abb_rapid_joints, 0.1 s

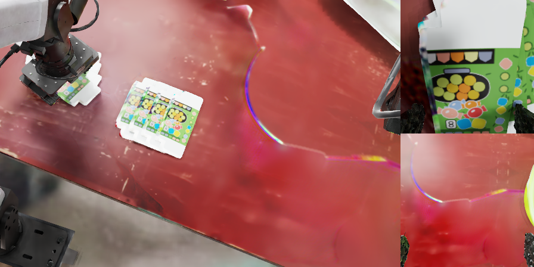R joints -13 77 100 -85 -6 -13, 274 -266 311, 47 0 -88, 2 -100 1, 94. L joints 1 96 53 -43 -2 -69, 282 237 17, 7 3 -100, 94 -34 5, 74. Camera -1 -2 705, 37 -3 -93, 30 -94 15
T_ROB_R: MoveAbsJ [-13.1,77.1,99.5,-85.0,-5.7,-12.9], vmax, fine, tool0;
T_ROB_R: g_MoveTo 94.0;
T_ROB_L: MoveAbsJ [1.4,95.7,52.6,-42.9,-2.1,-69.2], vmax, fine, tool0;
T_ROB_L: g_MoveTo 74.0;

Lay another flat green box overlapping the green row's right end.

T_ROB_L: MoveAbsJ [1.4,95.7,52.4,-42.2,-1.7,-69.3], vmax, fine, tool0;
T_ROB_L: g_MoveTo 75.2;
